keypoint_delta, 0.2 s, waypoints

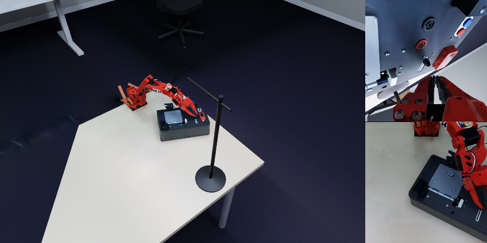R 51 966 987, 68 62 -39, 73 -50 46, 0. Camera 1074, 0 71 70, 100 0 0

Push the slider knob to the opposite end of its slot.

R501495504491511503498508507
